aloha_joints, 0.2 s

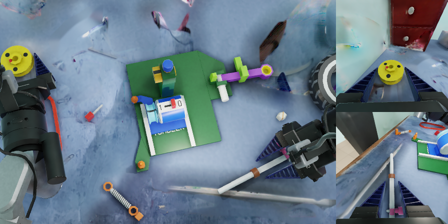R joints 106 -145 -73 -79 -159 65 134, 264 -232 16, -33 71 -62, 89 45 3, 39. L joints -2 18 -12 -99 -54 33 16, 504 309 28, 95 25 -20, 26 -97 1, 79. Camera 155 -2 858, 27 -3 -96, -1 -100 3
[-0.035, 0.308, -0.215, -1.723, -0.937, 0.569, 0.275, 0.77, 1.847, -2.539, -1.274, -1.376, -2.770, 1.140, 2.339, 0.38]

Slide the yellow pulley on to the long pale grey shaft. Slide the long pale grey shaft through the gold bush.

[-0.043, 0.303, -0.211, -1.709, -0.948, 0.569, 0.265, 0.36, 1.852, -2.542, -1.274, -1.385, -2.770, 1.127, 2.338, 0.00]
